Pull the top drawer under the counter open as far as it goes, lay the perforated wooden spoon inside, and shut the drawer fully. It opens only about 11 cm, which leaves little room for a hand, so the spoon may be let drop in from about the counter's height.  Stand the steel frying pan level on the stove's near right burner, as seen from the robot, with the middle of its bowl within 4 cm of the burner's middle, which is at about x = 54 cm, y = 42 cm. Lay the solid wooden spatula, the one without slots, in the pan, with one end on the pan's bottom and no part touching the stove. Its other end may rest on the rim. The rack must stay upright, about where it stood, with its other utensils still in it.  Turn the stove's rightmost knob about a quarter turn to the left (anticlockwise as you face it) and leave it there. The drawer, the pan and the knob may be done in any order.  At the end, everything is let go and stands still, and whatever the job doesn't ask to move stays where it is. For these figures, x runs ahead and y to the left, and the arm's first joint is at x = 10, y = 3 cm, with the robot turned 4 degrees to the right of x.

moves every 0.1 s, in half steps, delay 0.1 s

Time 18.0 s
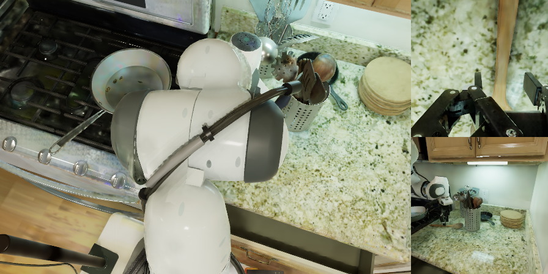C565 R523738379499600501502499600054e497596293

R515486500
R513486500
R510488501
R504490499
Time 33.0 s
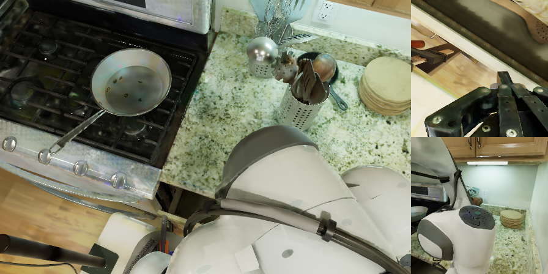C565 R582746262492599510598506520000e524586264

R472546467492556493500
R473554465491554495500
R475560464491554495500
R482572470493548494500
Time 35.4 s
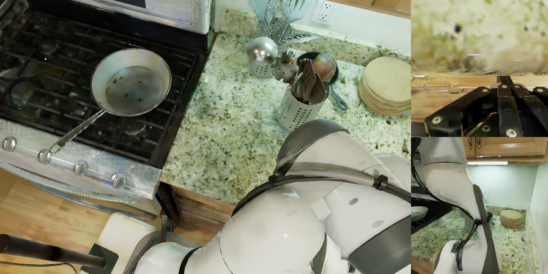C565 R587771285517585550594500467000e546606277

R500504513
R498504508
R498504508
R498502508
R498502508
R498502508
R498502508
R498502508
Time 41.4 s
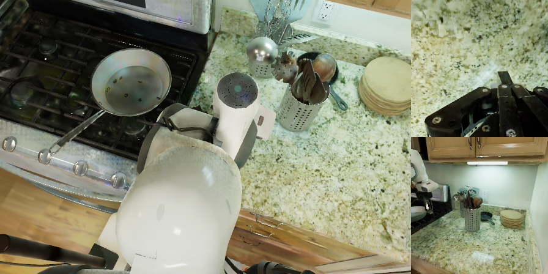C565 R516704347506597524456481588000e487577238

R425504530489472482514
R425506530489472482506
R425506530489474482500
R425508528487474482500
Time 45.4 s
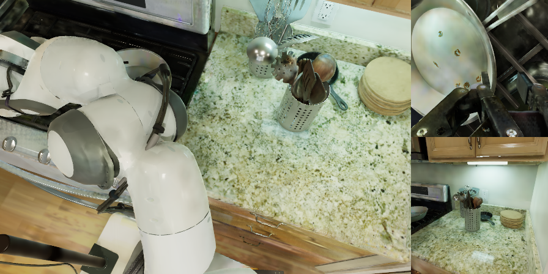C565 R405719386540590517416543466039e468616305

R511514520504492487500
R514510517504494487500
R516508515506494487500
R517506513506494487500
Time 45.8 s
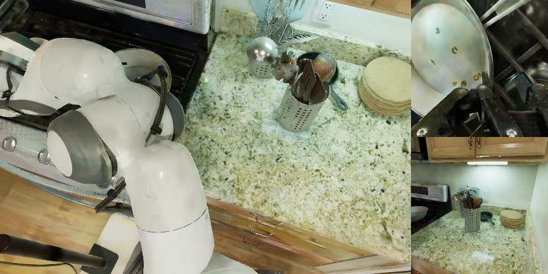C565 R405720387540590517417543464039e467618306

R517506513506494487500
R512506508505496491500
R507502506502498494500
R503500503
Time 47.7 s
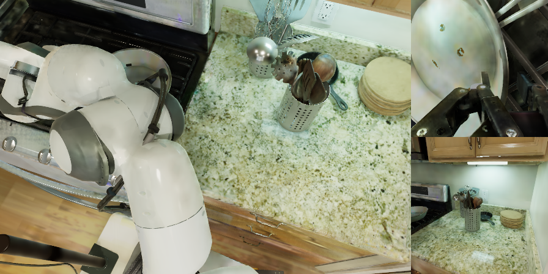C565 R412730391545587520422549462039e466622308

R505514497
R501506496501498502461
R499500496501498502461
R499498496501498502464
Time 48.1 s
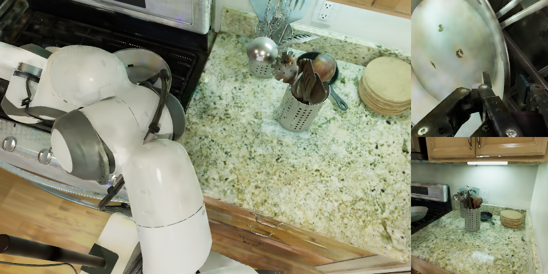C565 R412732391545587520422549462031e466623308

R498494493501498502474
R498494493501498502485
R498496493501498502491
R498496493501498502491
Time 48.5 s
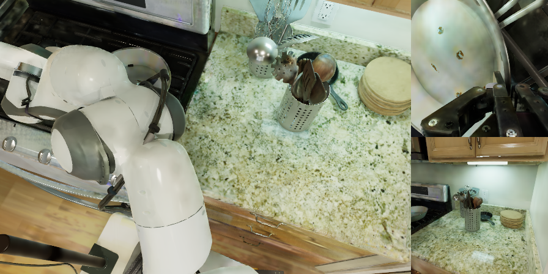C565 R412732391545587520422549462009e466623308

R498496493501498502491
R498478491
R500462487
R498448470
R498434451501500502491
R499434425501504502491
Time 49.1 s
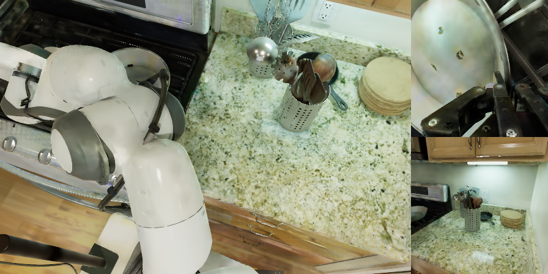C565 R411731390544587520422549461009e466622307

R505438406504508501491
R513446420504508499491
R519452414507510498491
R521454412507512498491
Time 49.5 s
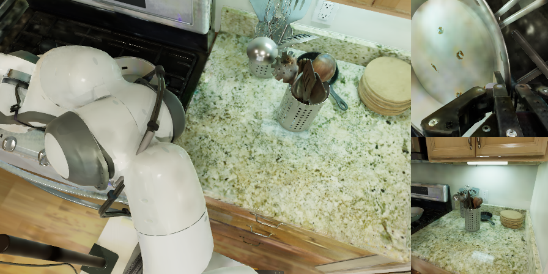C565 R408729380543589518420546461009e467616304

R522456425507510498491
R519456426507510498491
R519456435507510498491
R518458445507510498491
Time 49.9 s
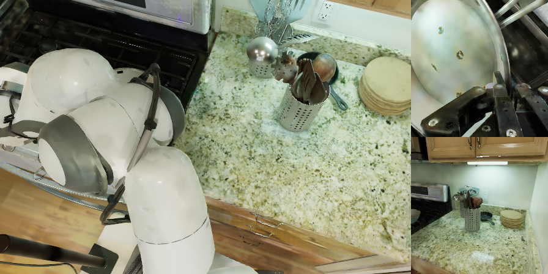C565 R408729369544589516419546464009e467612302

R519468464507508498491
R520476483507506498491
R518480495507504498491
R517482499507504498491
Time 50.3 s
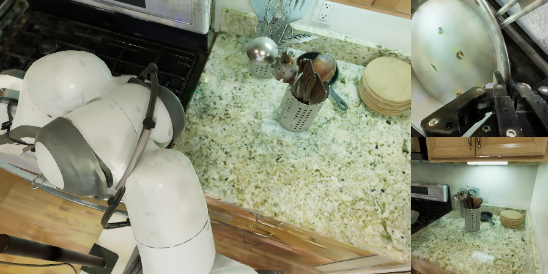C565 R408730364544588515418547465009e467610300

R516488501507504498491
R516492501507504498491
R515496500507504498491
R512502501507502498491
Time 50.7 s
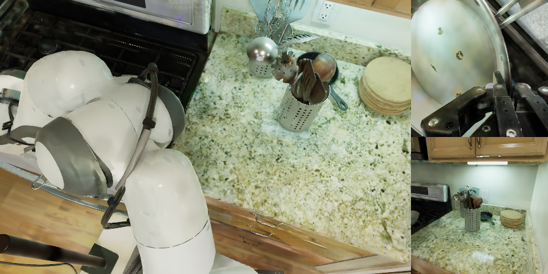C565 R409731364544588515418547466009e467610300

R512502501507502498491
R512500501507502498491
R512494503506504500491
R512494503506504500491
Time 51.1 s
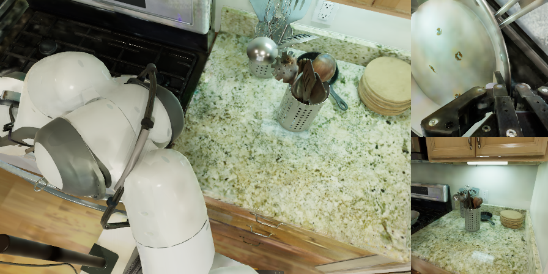C565 R409732364545588516419547466009e467610300

R512494503506504500491
R512494503506504500491
R510494503506502500491
R508494500
R507494498
R505494497
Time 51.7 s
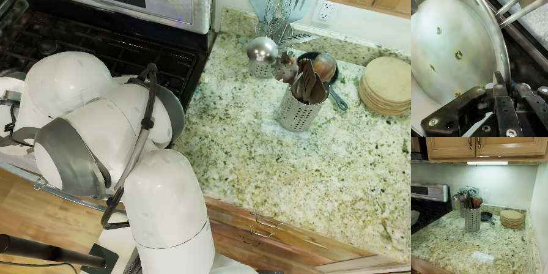C565 R410732365545588517418548468009e467610300

R503494497
R501494498
R498494499
R498494499
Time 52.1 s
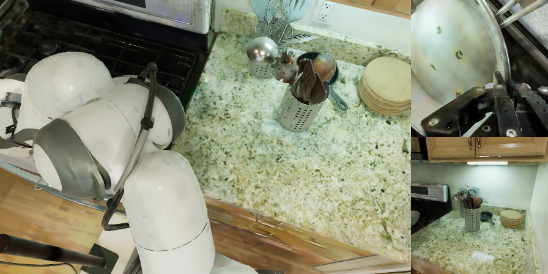C565 R411732364545588518418548469009e467609300

R498494501
R498494501
R498494501
R498494501
R498496501
R498496501
R498494501500500500527
R499492502500500500527
R499492502500500500527
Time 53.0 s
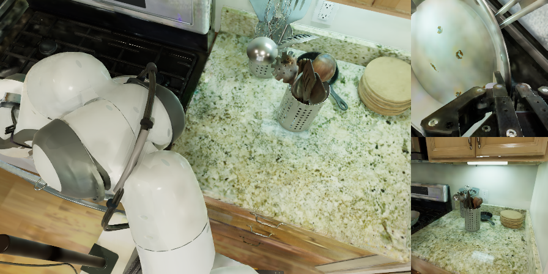C565 R410731365545588518418548469014e467609299

R501504496498500499517
R486492485494500498508
R472476475492500500500
R481460480504508501500
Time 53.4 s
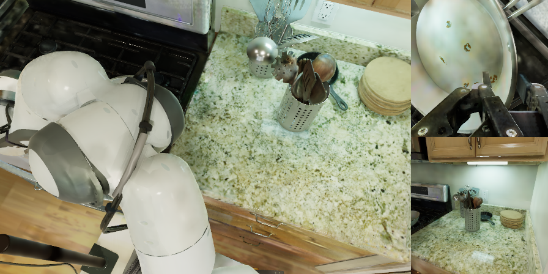C565 R410726366546587521419550470036e467606297

R491450487516516503500
R514462496527524506500
R532480499536528506500
R547496503541528508500
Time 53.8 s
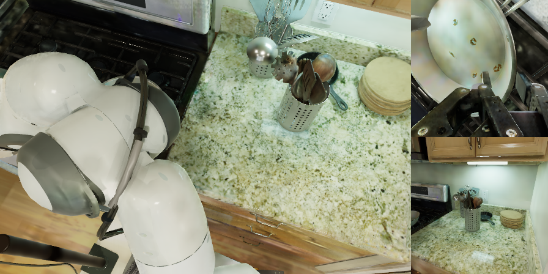C565 R408717365547584526417552481036e467602293

R548506506543526510500
R551510502544526515500
R550510500543524517500
R551508496542524521500
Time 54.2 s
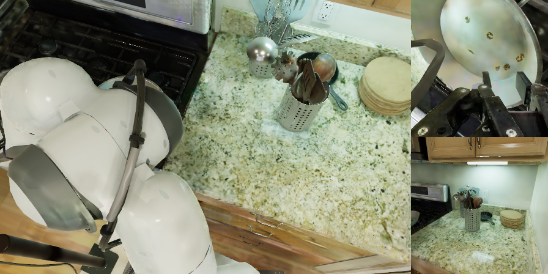C565 R415715368549578539414551506036e468597288

R552506492541522524500
R554502487540520528500
R555500483539520530500
R560496474536520533500
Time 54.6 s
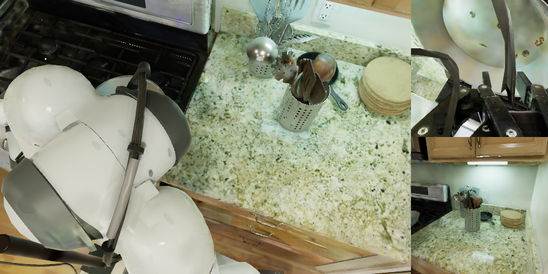C565 R423713369546573551411537528036e471592282

R562494466533518537500
R566488453527516543500
R571484444523514548500
R573478430515512550500
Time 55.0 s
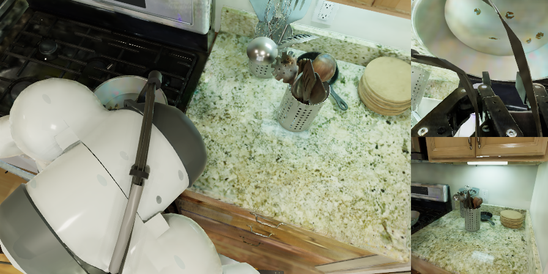C565 R431710367539570560411514542036e476585272

R572474419511510549500
R556478429505506539500
R548480420500502537504
R542484414493500538500
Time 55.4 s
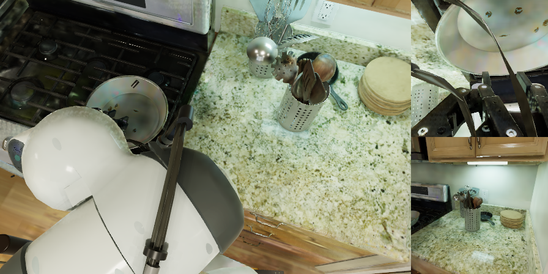C565 R440705358527573563413491548036e483579256

R537488417492498535500
R531494407484496533500
R521502398479494529500
R513506400476492524500
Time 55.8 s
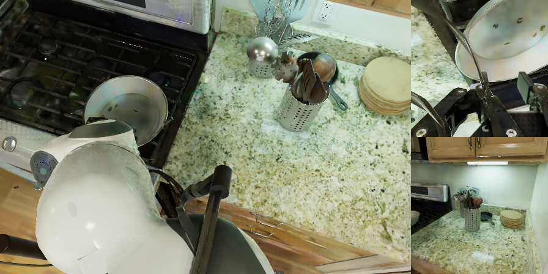C565 R445702347513579560415478548041e488577241

R494522405471486514500
R476538412467480505500
R466548423469478499500
R458562438469478493500
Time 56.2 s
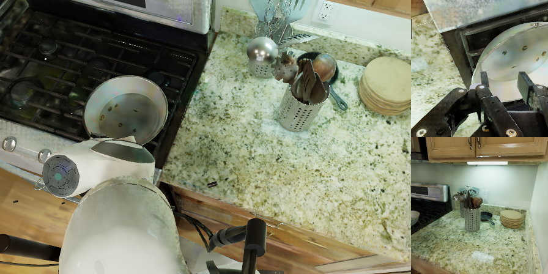C565 R445705334505587549414478547041e493577231

R456574450468478487500
R456582458469480485500
R453592470469480485500
R452600480472480483500
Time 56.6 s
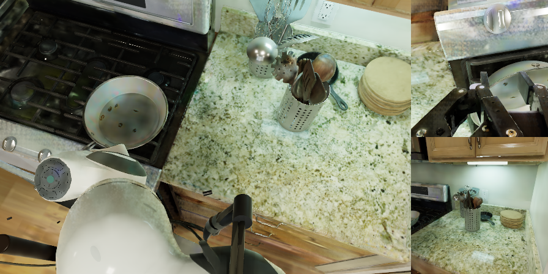C565 R440712324504592539409487540041e494576236

R460582493477486487500
R463584500481488488500
R468580503486490490500
R472578504488492492500
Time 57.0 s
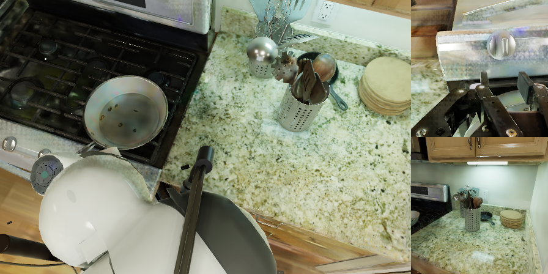C565 R436722321507595530406495535041e488577247

R476564505491496495500
R479558508492498498500
R481552509
R483550510
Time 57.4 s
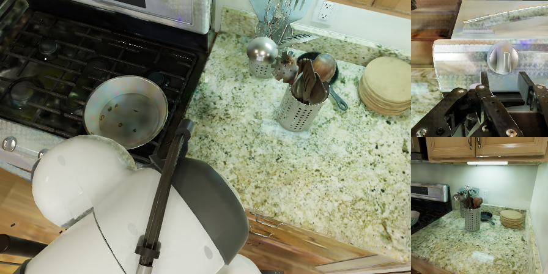C565 R435729321509596528405500533041e483579255

R485548508
R485542508
R485540508
R485540508
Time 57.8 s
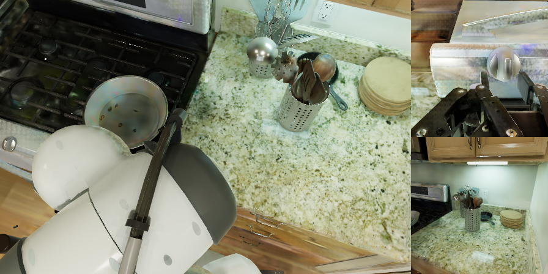C565 R435733321510595528405501532041e481580260

R485542508
R486540506
R486536506
R486530506
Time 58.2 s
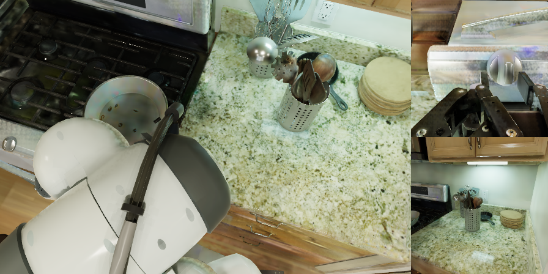C565 R435735321510595528405501533041e480581262

R486524506
R486522504
R486522504
R487522502
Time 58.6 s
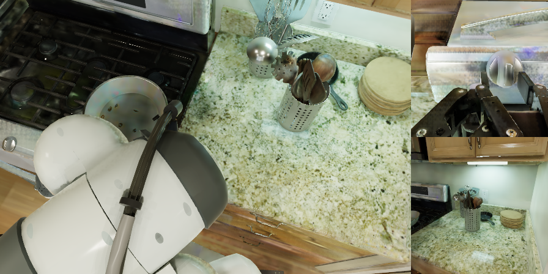C565 R434736321510595528405501533041e479581264

R489520503
R493516502
R493510502
R496502501
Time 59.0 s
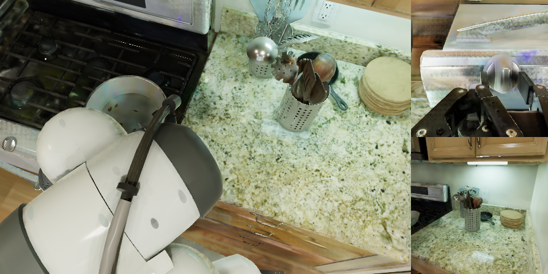C565 R433739322509596526405500533041e478583267

R496498499
R499494498
R501494496
R502494499
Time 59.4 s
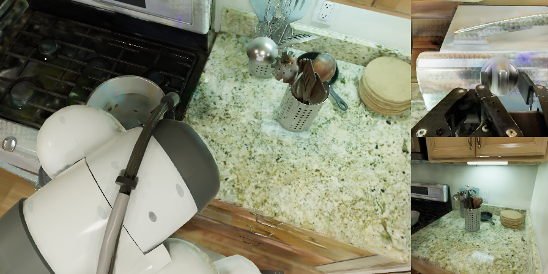C565 R432739322508596526405500532041e477583268

R504494499
R506494500
R504494499
R504494499
R505496497
R505498497
R506500495
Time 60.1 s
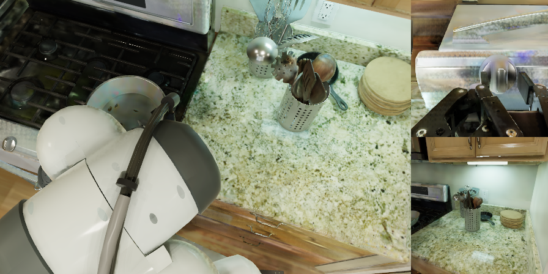C565 R432739322508596526405499533041e478583268

R506500495
R505500497
hold
hold
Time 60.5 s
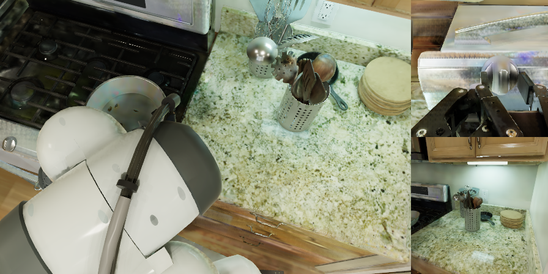C565 R433739322508596526405499532041e478583267

hold
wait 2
R498500499500500500460
R498502499500500500460
R498502499500500500463
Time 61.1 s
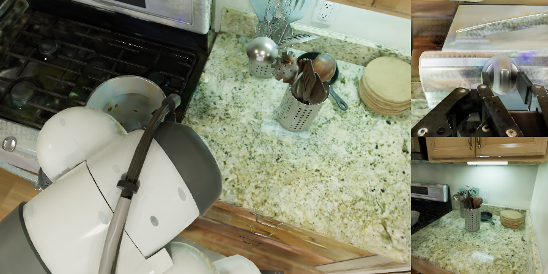C565 R433739322509596526405500533033e478583267

R498502499500500500473
R503498497501500498480
R503498497501500498480
R503498497501500498480
R503498497
R503498497498476491490
R503498497496450486490
